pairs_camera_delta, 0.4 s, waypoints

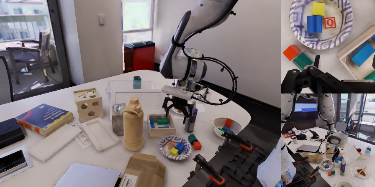R 168 134 879, -15 95 26, -82 -26 50, 88. Camera 639, 2 -88 -47

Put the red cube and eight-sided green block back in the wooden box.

position x=+83 y=+26 z=-33 rotation rx=+6.7 ry=+43.7 rz=+10.5
